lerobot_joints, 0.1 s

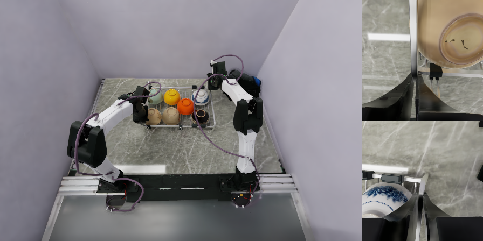R joints 10 130 111 -27 1 4, 576 -205 103, 69 10 -71, 11 -99 -4, 9. L joints -21 96 71 -49 -9 -19, 319 203 93, 32 4 -95, 1 -100 -4, 7. Camera -123 9 855, 51 -2 -86, -2 -100 2
{"right_j1.pos": 9.9, "right_j2.pos": 130.2, "right_j3.pos": 111.4, "right_j4.pos": -27.4, "right_j5.pos": 1.1, "right_j6.pos": 4.0, "right_grip.pos": 11, "left_j1.pos": -20.6, "left_j2.pos": 95.9, "left_j3.pos": 71.4, "left_j4.pos": -49.0, "left_j5.pos": -8.8, "left_j6.pos": -19.2, "left_grip.pos": 9}

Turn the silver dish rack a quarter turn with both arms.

{"right_j1.pos": 9.4, "right_j2.pos": 131.0, "right_j3.pos": 108.5, "right_j4.pos": -19.4, "right_j5.pos": -0.8, "right_j6.pos": 6.7, "right_grip.pos": 0, "left_j1.pos": -20.2, "left_j2.pos": 96.1, "left_j3.pos": 70.6, "left_j4.pos": -43.8, "left_j5.pos": -12.0, "left_j6.pos": -19.2, "left_grip.pos": 0}
